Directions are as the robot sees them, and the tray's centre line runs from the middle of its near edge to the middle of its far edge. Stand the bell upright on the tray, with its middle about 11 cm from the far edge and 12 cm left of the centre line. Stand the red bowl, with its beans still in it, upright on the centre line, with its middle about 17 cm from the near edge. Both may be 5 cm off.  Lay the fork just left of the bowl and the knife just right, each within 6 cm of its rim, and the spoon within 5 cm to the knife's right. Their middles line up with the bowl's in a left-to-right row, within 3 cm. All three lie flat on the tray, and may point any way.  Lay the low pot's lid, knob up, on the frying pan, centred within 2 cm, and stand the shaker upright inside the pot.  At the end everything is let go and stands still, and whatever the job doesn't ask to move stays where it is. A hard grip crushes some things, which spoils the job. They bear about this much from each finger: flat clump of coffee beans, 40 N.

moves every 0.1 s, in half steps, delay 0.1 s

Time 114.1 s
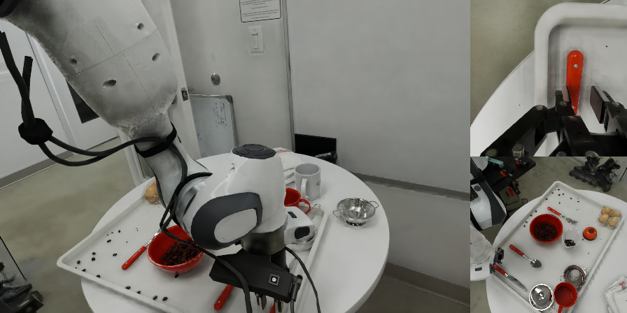C525 R499636356498600499410499543024e441480323

R509526507
R509520507
R509516507
R509514507
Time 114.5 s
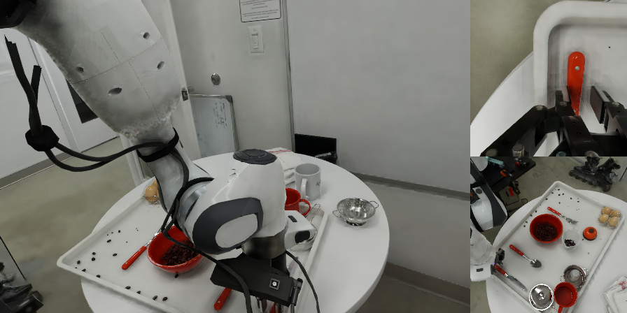C525 R500638356499600499410499543024e442481323

R507512505
R506510503
R504506500
hold
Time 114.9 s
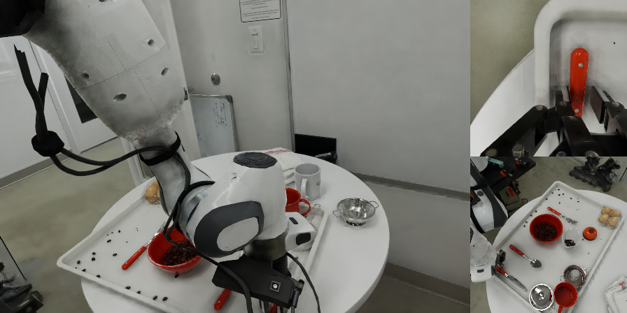C525 R501639357500600500410500544024e442483324

hold
hold
hold
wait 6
R498498498500500500476
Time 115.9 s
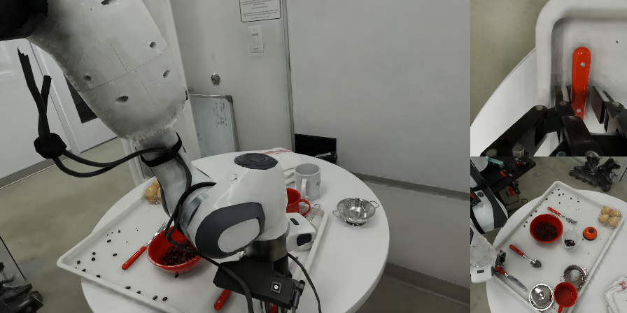C525 R501640357500600500410500544024e442483324

R498498498500500500476
R498498498500500500479
R498498498500500500485
R498498498500500500486
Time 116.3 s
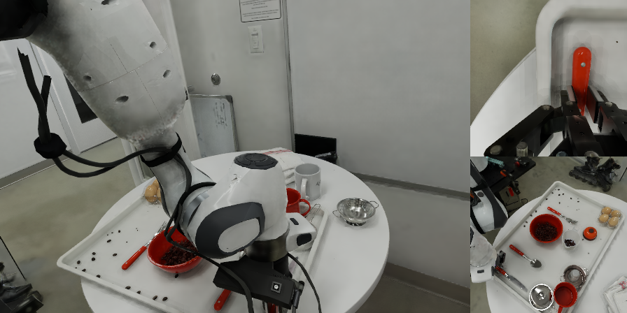C525 R501640357500600500410500544014e442482323

R498498498500500500486
R498478500
R498460500
R496442498
R494430497
R491444495
R486462496
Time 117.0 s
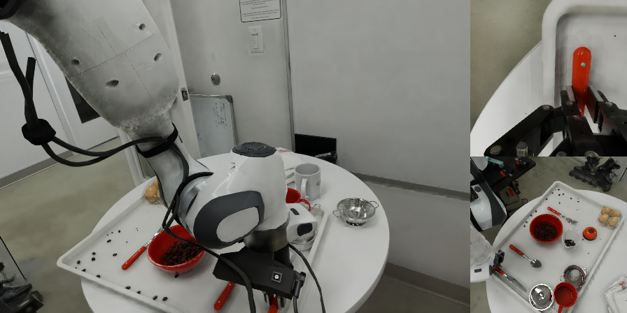C525 R503632357502600500410502544014e440479323

R484480496
R484492496
R486496498
R490496499
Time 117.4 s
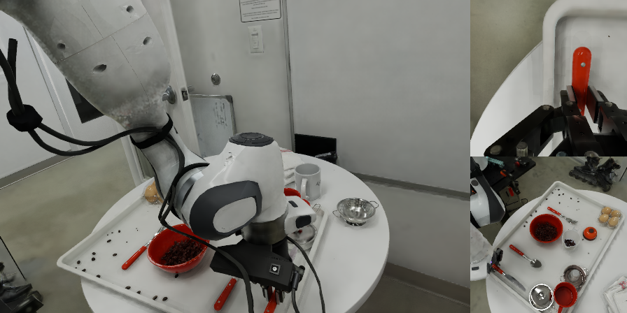C525 R502631356501600499410502544014e439476322

R494494501
R496494502
R498496502
hold
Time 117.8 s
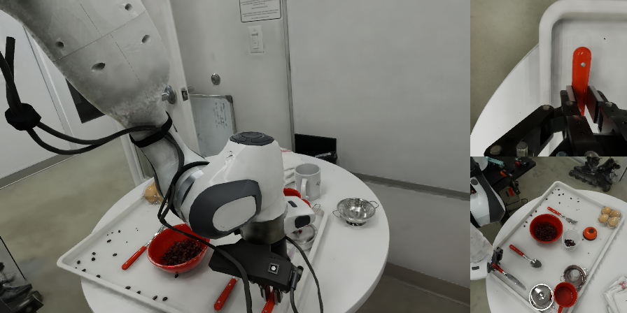C525 R501630356500600499410500544014e438476322

hold
hold
hold
R479484512
R457468523
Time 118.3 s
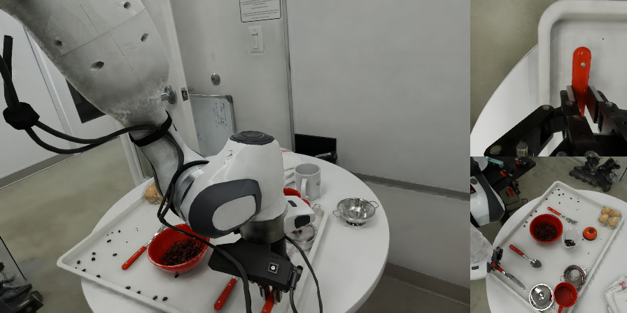C525 R500630357500600499410500544014e438474321

R434458535
R419454541
R417456541
R415468541500502498490
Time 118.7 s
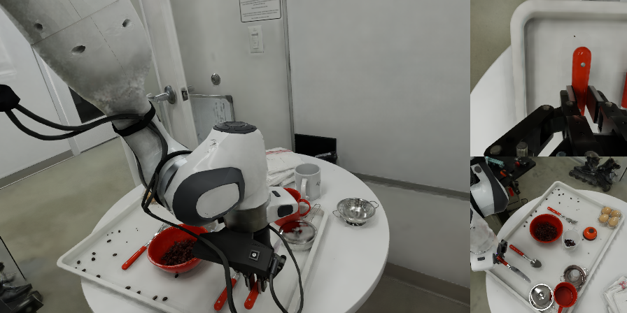C525 R490625362498600500410499543014e433470323

R415478541
R421488539500504496490
R421498541502504496490
R421504541503504494490
